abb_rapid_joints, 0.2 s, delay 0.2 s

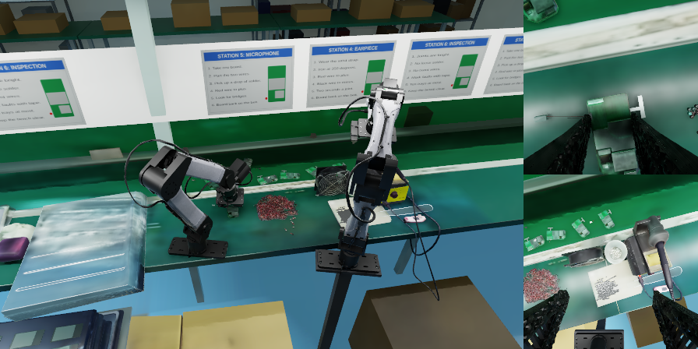R joints -14 77 99 -84 -6 -11, 277 -301 304, 48 0 -88, -2 -100 -1, 94. L joints -31 68 26 -28 -15 -34, 214 175 15, 41 5 -91, 9 -100 -1, 46. Camera -668 -41 902, 77 9 -63, 11 -99 0
T_ROB_R: MoveAbsJ [-13.9,77.0,98.6,-83.7,-6.2,-11.4], vmax, fine, tool0;
T_ROB_R: g_MoveTo 94.0;
T_ROB_L: MoveAbsJ [-30.9,68.5,26.3,-28.0,-14.8,-33.8], vmax, fine, tool0;
T_ROB_L: g_MoveTo 45.9;

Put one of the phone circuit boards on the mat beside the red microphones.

T_ROB_L: MoveAbsJ [-31.2,68.5,26.4,-27.5,-14.9,-34.4], vmax, fine, tool0;
T_ROB_L: g_MoveTo 34.9;
